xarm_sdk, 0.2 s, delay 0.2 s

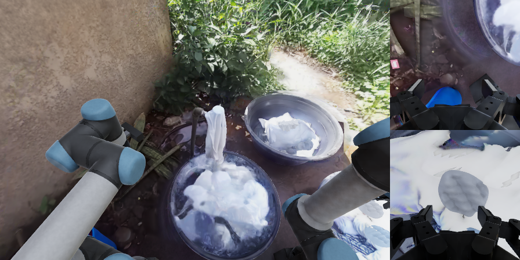R 206 -708 178, 0 0 -100, -39 -92 0, 68. L 322 331 417, -4 0 -100, -66 -75 2, 85. Camera -46 80 1026, 66 -1 -75, -5 -100 -3
right.set_servo_cartesian([206.1, -707.9, 178.3, 179.9, -0.1, -23.0])
right.set_gripper_position(677)
left.set_servo_cartesian([322.2, 330.8, 416.5, 178.6, 1.5, -41.1])
left.set_gripper_position(850)

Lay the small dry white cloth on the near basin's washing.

right.set_servo_cartesian([210.9, -727.1, 162.8, 179.9, -0.1, -23.0])
right.set_gripper_position(480)
